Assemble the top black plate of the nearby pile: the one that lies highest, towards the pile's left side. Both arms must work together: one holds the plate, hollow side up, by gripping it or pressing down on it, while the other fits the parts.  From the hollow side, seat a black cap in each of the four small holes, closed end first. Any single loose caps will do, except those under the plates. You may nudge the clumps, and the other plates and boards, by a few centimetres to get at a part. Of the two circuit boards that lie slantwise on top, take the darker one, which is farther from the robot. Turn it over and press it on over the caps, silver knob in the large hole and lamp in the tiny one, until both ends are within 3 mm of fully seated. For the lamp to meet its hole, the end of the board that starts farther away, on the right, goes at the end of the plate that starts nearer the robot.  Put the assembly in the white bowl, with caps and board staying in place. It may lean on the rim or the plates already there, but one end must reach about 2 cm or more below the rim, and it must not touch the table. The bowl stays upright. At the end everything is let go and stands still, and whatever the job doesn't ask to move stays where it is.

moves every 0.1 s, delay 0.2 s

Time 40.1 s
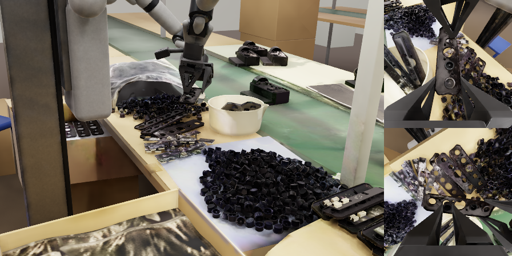C521 R498592565485599500499500600020e516490492 L505599589486562423401497515049e449512615

R497501498
R498501498
R499501498
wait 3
R501502499
R502503499
R502503499
R503504500
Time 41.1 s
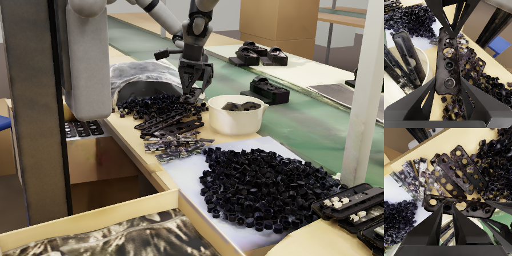C521 R498592565484599499498501600020e516490492 L505599589486562423401497515049e449512615

R503503500
R502502500
hold
hold
hold
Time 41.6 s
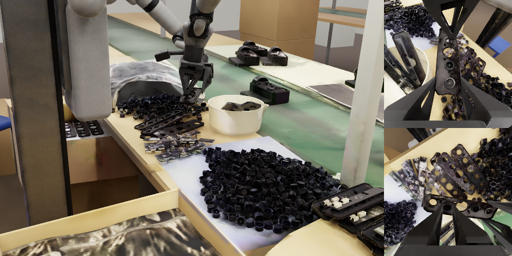C521 R498593564484599499498501600020e516491492 L505599589486562423401497515049e449512615

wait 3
R501502500
R503504500
R503505500
R503506500
R501505500
R501505500
R500503500
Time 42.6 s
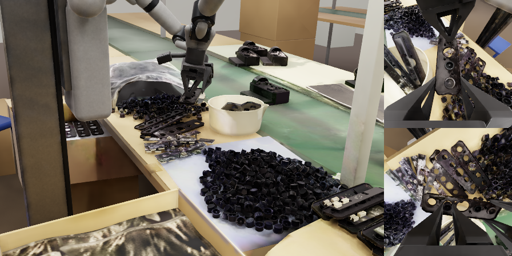C521 R500595564484599499498501600020e516492492 L505599589486562423401497515049e449512615

hold
hold
hold
R501500500500500500514
R501500500500500500510
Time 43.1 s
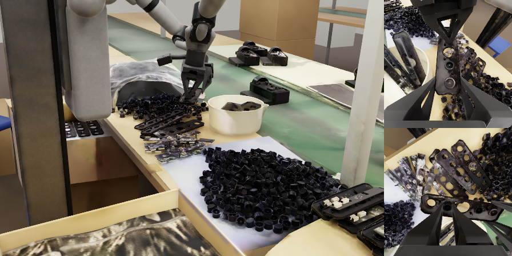C521 R500596564484599499498501600020e516493492 L505599589486562423401497515049e449512615

R501500500500500500508
hold
hold
hold
R500490498
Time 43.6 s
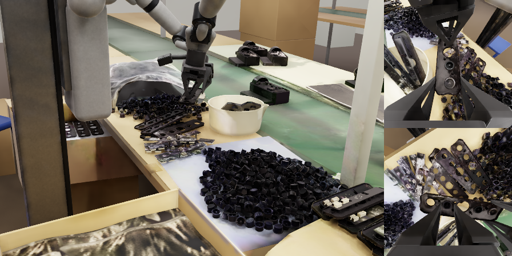C521 R500596565484599499498500600028e516492492 L505599589486562423401497515049e449512615

R500481497
R500482478500502497500
R502489461500503494500
R505496442500505492500
R509498436501506491500
R508498434501506491500
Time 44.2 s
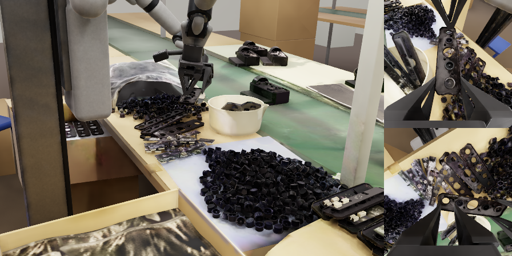C521 R498592553488599499499501600028e514485484 L505599589486562423401497516049e449512615

R509498436501506491500
R509507438501505494500e478492452
R510515441501505497500e480502453
R508523439501505499500
R506527436500505500500
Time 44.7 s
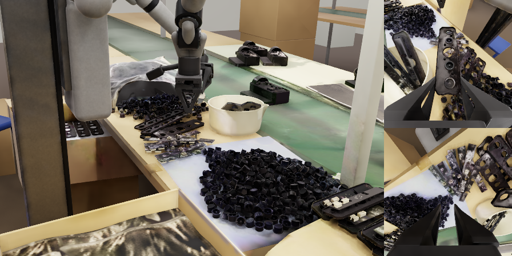C521 R501594521501600499506501600028e504476463 L505599589486562423401497516049e449512615

R510527439501504500500
R509526441501504500500e482513467
R505529454500503500500e490520473
R501533465500504501500
R500529486
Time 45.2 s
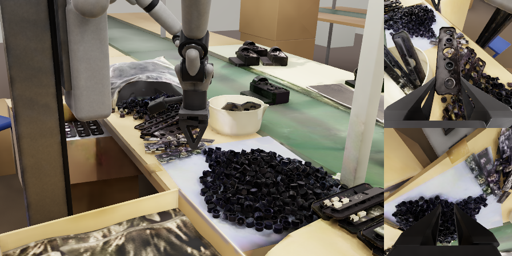C521 R504608490501600500511500599028e498481449 L505599589486562423401497516049e449512615

R502524498
R503512506e504515497
R502504505e498508494
R500500498
R497499498
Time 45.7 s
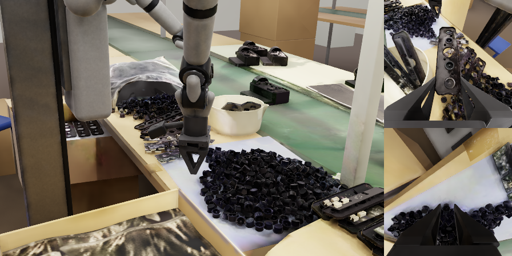C521 R505619485500600501513499599028e500489447 L505599589486562423401497516049e449512615

R498499500
hold
hold
hold
R499506499
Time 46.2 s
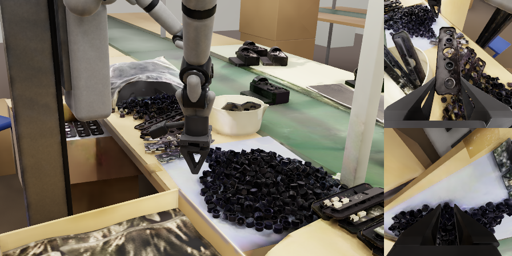C521 R505619485501600501514499599028e499490446 L505599589486562423401497516049e449512615

R498512499
R499514499
R504512500e501513495
R508507502e498510493
R507504497
R499503496
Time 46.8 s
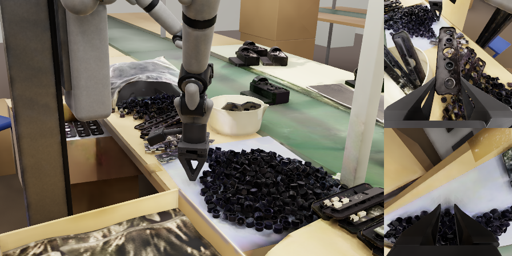C521 R505623485501600501513499599028e501494446 L505599589486562423401497516049e449512615

R501501499
R503501499
R503500499
R503500499
R503500499
R503501499
R503500500
hold
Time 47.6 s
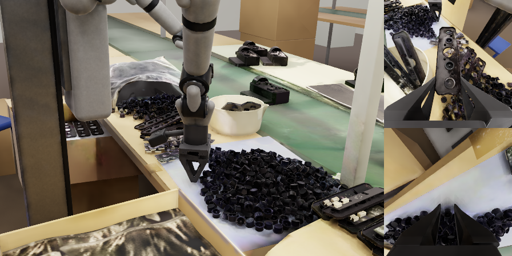C521 R505624484500600501513499599028e500495445 L505599589486562423401497516049e449512615

hold
hold
R504499502
R508499503
R511499501
R510500499
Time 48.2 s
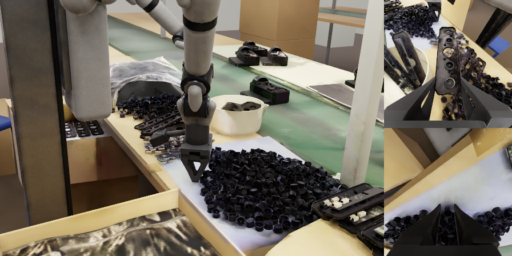C521 R506624484500600501513499599028e500495445 L505599589486562423401497516049e449512615

R506500500499500500481
R505500500499501499481
R503500500500501499490
R501500500500500499491
R501500500500500499491
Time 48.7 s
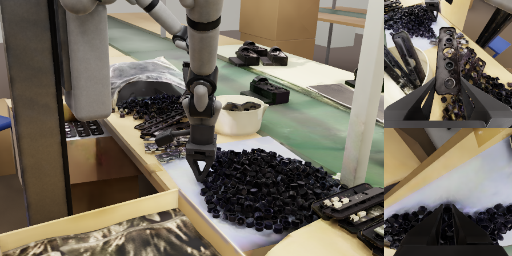C521 R508624484499600500513500599020e501495445 L505599589486562423401497516049e449512615

hold
hold
hold
hold
hold
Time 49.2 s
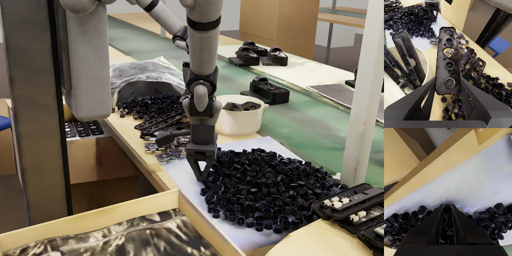C521 R509624484500600500514500599020e500494445 L505599589486562423401497516049e449512615

hold
R501489500
R501479501
R497470511500499502490
R491468519499497505490
R485466536500495507490
R483466545500494508490
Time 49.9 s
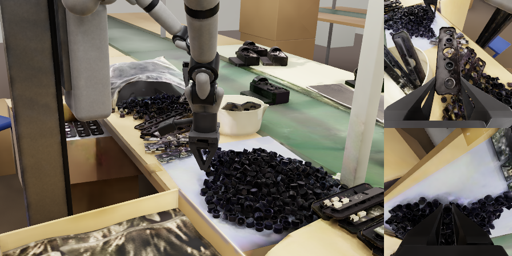C521 R510615487500600500513500599020e498490444 L505599589486562423401497516049e449512615

R484465551501493508490
R482465553501492508490e509499510
R481468551500493508490e513502512
R480470551500494508490
R480478553500495506490
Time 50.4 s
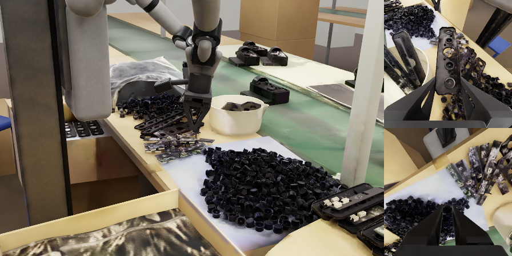C521 R503598510488599500504501600020e500485448 L505599589486562423401497516049e449512615

R483482559500496503490
R484486561
R481488561
R483491554
R486493548
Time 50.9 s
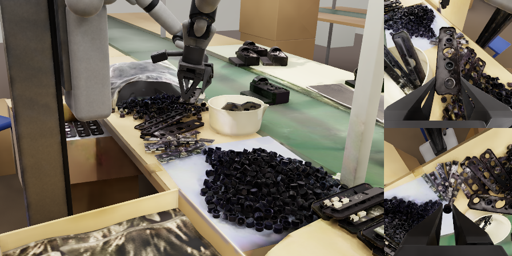C521 R497588538482598499499501600020e510490461 L505599589486562423401497516049e449512615

R493503531
R498511518
R502517504
R504518500
R501511500
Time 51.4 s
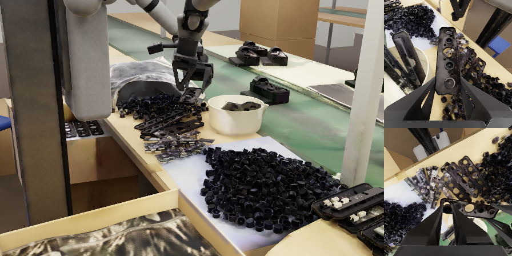C521 R494587556482598499498501600020e517497476 L505599589486562423401497516049e449512615

R498505500
R497501500
R497501500
R497501500
R497501500
R498501500
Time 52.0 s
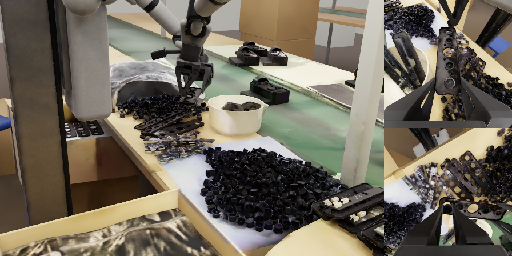C521 R495591556482598498499502600020e517499476 L505599589486562423401497516049e449512615

R498501499
hold
hold
hold
hold
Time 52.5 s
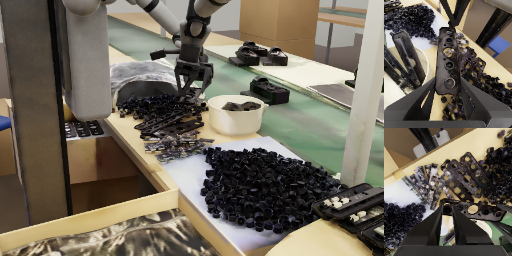C521 R495591556481598498498502600020e517500476 L505599589486562423401497516049e449512615

R501503499
R502505499
R503506498
R505507499
R503504500
R501502500
hold
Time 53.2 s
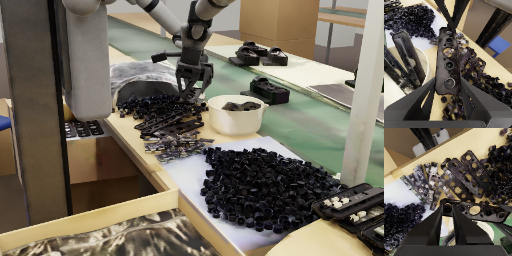C521 R496593555481598498498501600020e517501476 L505599589486562423401497516049e449512615

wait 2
R501502500
R502504499
R503506499
R503506500
R502506500
R502505500
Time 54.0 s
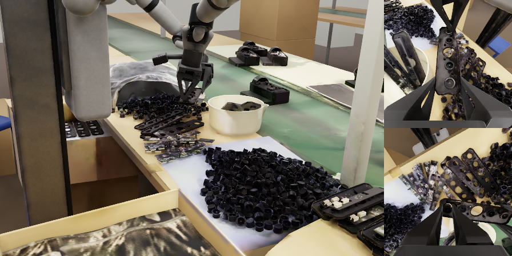C521 R497595555481598498498501600020e517501477 L505599589486562423401497516049e449512615

R501503500
hold
hold
hold
hold
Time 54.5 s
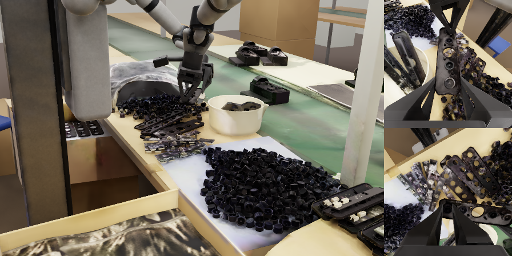C521 R497596555481598498498501600020e517502477 L505599589486562423401497516049e449512615

R501501499500500500514
R501501499500500500510
R501500500500500500507
hold
hold
hold
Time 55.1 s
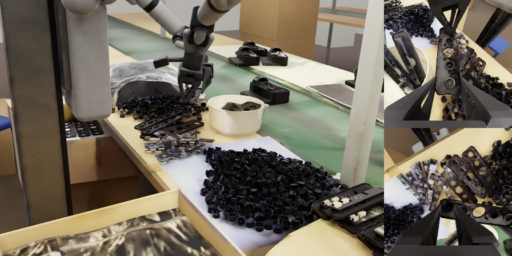C521 R497596555481598498498502600028e517502477 L505599589486562423401497515049e449512615

R501490499500501500510
R502481498500501501510
R516484485501505506507
R532492474501509511500
R545507460500514516500
R546514457501516519500
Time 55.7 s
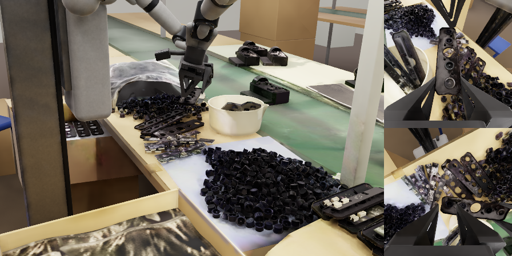C521 R499591553475597501500499600037e516501473 L505599589486562423401497515049e449512615

R531531470504517524500
R518547482505517527500
R503555492504514526500
R494551498504510522500
R493537503503505512500
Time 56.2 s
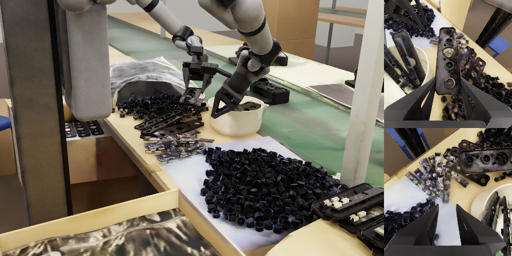C521 R519604538445581518528498596037e515511464 L505599589486562423401497515049e449512615

R493526504501501505500
R497510505
R501502504
hold
hold
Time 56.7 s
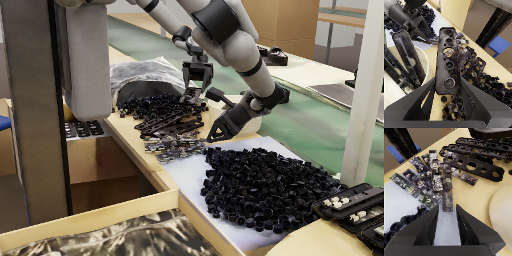C521 R516619538434571525535500594037e513528469 L505599589486562423401497515049e449512615

hold
hold
hold
hold
hold
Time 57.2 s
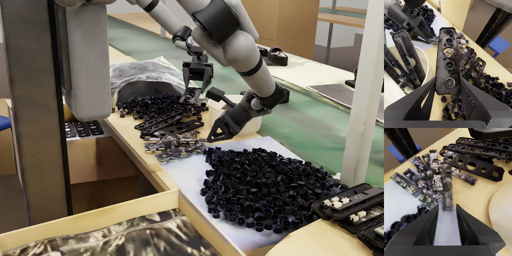C521 R516619538434571525535500594037e513528470 L505599589486562423401497515049e449512615

R501505499
R502510499500499500500
R501513500
R497514500
R496508500
R498503500
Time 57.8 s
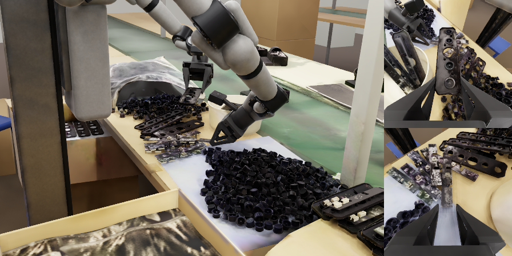C521 R518622538434571524534500594037e513530472 L505599589486562423401497515049e449512615

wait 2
R499500499
R498500499
R498500499500501500463
R498500500500501500463
R499499500500500500477
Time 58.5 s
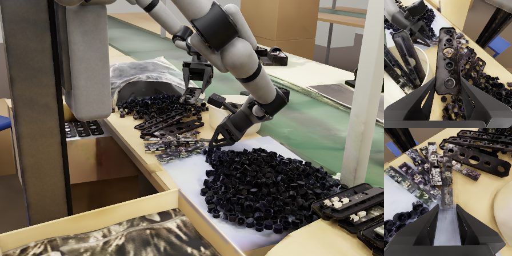C521 R518623538434571524534500594031e513531472 L505599589486562423401497515049e449512615

R499500499500500500477
R499500499500501500477
hold
hold
hold
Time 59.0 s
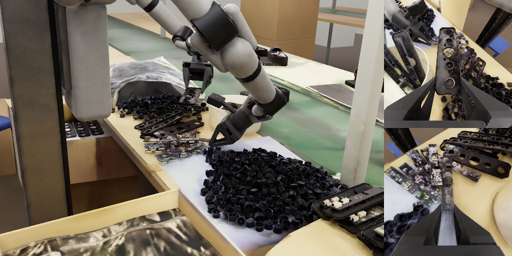C521 R517623538434571524534500594024e513531472 L505599589486562423401497515049e449512615

hold
R500499502500504500490
R501498503500507500490
R501490502500507500490
R502482501500505500490
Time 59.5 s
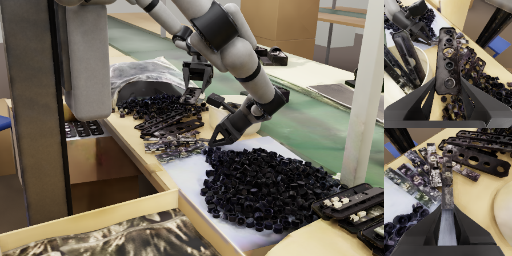C521 R517623538435571526537500593024e513530471 L505599589486562423401497515049e449512615

R504472501500499499490
R505468500500495497490
R504469498500483493490
R504473495500474490490
R504476495501466487490
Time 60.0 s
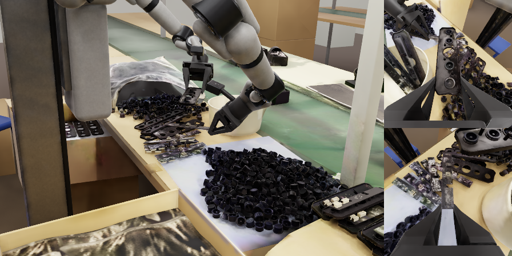C521 R517613539436572526536499593024e514523467 L505599589486562423401497515049e449512615

R502477500502463487490
R502477501502463485490
R503477500503466483490
R503476499505470481490
R504477499507475480490
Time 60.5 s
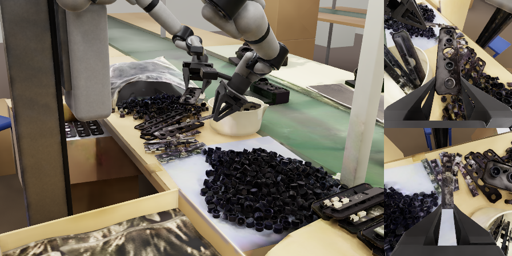C521 R518602536450586493480496598024e517515471 L505599589486562423401497515049e449512615

R505478498510481478490
R506478497511485477490
R505478498515490475490
R506477498518493474490
R504479496519495474490
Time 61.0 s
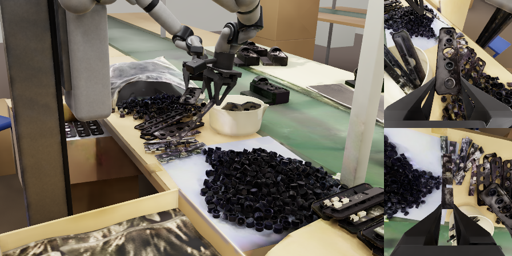C521 R519591537490599496443498582024e514503463 L505599589486562423401497515049e449512615

R505481496518496474490e473484459
R503486497519497475490
R502493497520498476490
R500503495520500477490
R501507497521501476490
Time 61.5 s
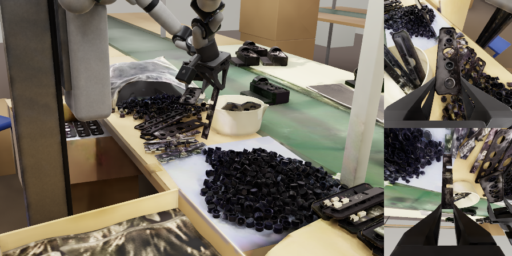C521 R521581538536588530434501575024e503495445 L505599589486562423401497515049e449512615

R499514497519500479490e498516500
R498518497517500482490e507520510
R504512501511499486490
R504502507509500490490
R500502503504500495490
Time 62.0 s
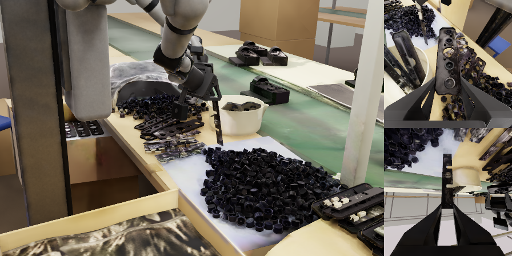C521 R520587536563556554434500575024e499501441 L505599589486562423401497515049e449512615

R501504499
R504498501
R504499501
R504499501
R503500500
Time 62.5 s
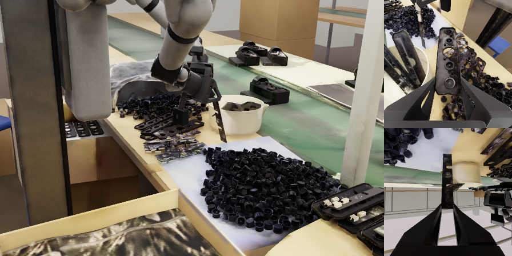C521 R520588537565549558434499575024e501504444 L505599589486562423401497515049e449512615

R503500500
R502500500
hold
hold
R498505498500500500508
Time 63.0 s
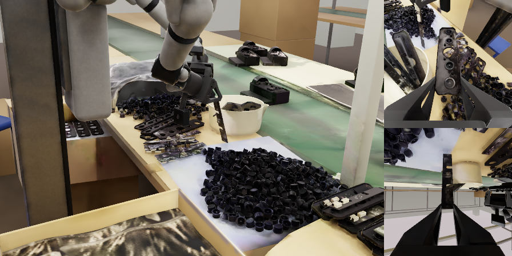C521 R521588537566549558434500575024e501504444 L505599589486562423401497515049e449512615

R496510495
R491510492498500502500
R486508491497500504500
R484508487491500511500e499480501
R480511483484500518500e496471499
R482511484482499520500
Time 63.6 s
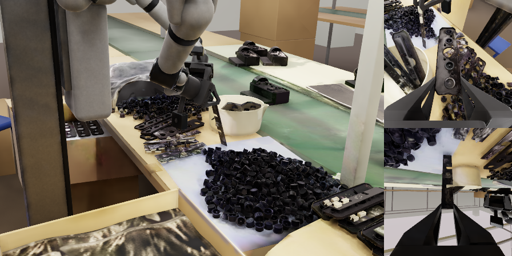C521 R518591534565552556435500576025e502503445 L505599589486562423401497515049e449512615

R483510485482500520500
R481512483482500522500
R481511485482500522500
R481513486482500521500
R480515486482500521500
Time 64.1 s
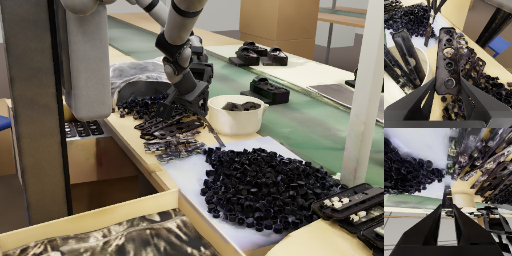C521 R509598526540586532435501576025e501493446 L505599589486562423401497515049e449512615

R482517488483499520500
R484518487483500520500
R487513491488500515500
R489510494492500510500
R492505496496499506500
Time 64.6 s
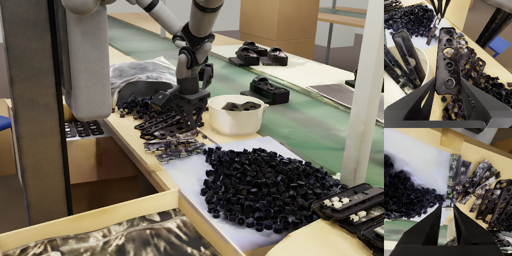C521 R502604520507600505435501576025e506494452 L505599589486562423401497515049e449512615

R495503498498499503500
R496501499
R496501499
R496501499
R496501499
